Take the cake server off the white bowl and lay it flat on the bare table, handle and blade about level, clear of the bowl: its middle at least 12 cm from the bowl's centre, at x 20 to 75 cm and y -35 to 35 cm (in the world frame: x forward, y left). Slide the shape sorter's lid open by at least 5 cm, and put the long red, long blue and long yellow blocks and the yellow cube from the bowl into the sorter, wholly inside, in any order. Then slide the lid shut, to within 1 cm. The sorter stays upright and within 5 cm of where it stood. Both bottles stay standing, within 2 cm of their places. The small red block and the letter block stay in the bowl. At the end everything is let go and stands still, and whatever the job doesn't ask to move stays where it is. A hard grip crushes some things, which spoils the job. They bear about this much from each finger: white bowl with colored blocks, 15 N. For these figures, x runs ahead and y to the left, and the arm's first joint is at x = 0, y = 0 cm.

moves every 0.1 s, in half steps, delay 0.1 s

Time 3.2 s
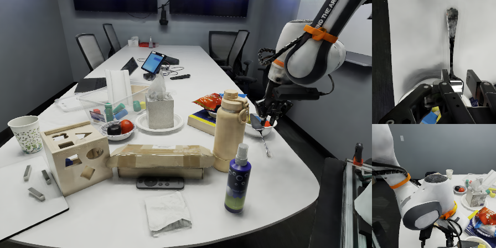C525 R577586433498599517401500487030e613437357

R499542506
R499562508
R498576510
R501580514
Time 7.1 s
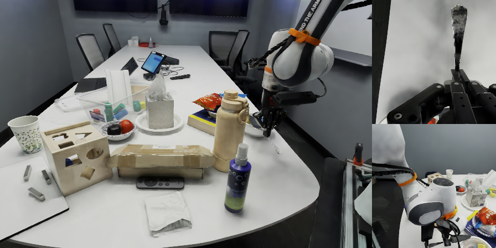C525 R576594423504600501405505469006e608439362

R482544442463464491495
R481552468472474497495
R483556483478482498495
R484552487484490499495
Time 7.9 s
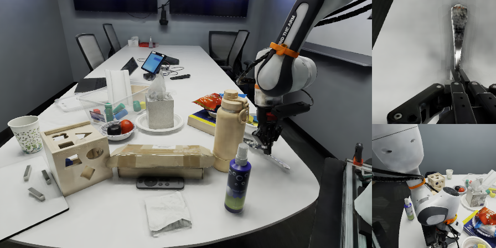C525 R576607415512598484413503451006e601444373

R483506493497496504495
R483500493
R483496493
R483496491
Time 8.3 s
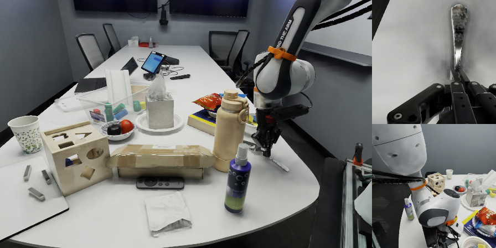C525 R576609415513598484413503451006e599446375

R483496491
R485496491
R489496494
R495496495
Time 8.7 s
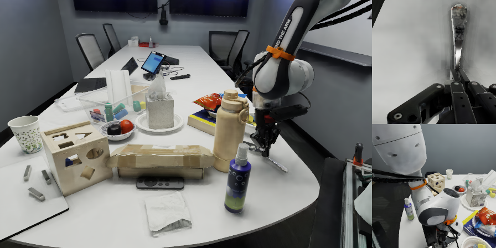C525 R574609414512598483414502450006e599446375

R500496498
R502496498
R502496498
R502496498
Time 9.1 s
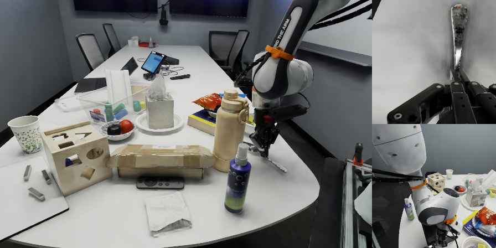C525 R574609414511598483414501449006e599446375

R502496498
R502496498
R502496498
R502496498
R502496498
R502498498
R502498498
R505498497
R505500497
R502500498
hold
R502500498500502500521
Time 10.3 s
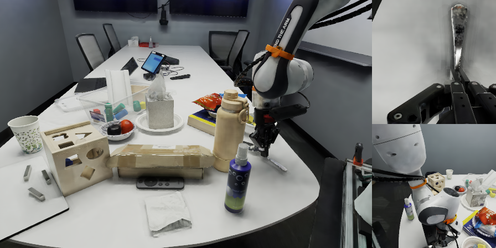C525 R574608414511598483414501449006e599445374

R502500498500502500521
R502500500500502500519
R502500500500500500510
hold
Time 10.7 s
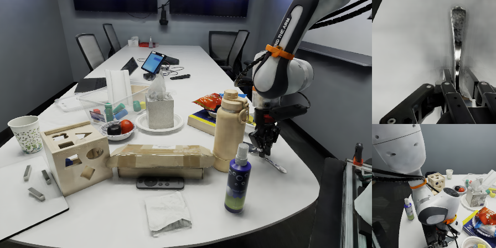C525 R574608414511598483414501450026e599445374

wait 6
R499486504
R497470506
R496448509502500502500
R493432515501498504500
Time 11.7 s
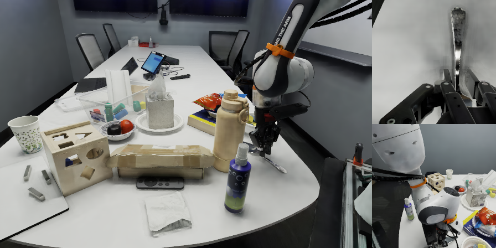C525 R574607414511598482414501450026e600444373

R492410523504496513500
R491396529507494518500
R486382544508492522500
R480372553508492522500
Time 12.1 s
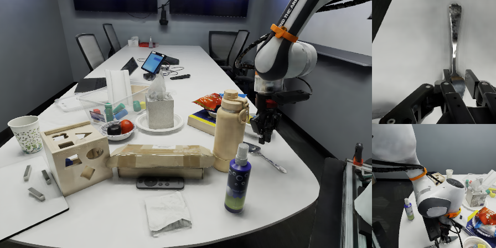C525 R572595418506599484414497449026e606440364

R459368566509492520474
R441366577509492518474
R413374577508494514477
R393384572504494511486
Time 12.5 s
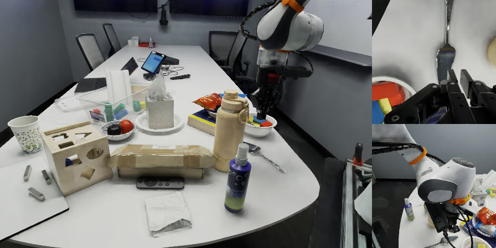C525 R568575427497599489416491446009e612436353

R368402553503496507500
R348416539501496504500
R336432519
R328446507
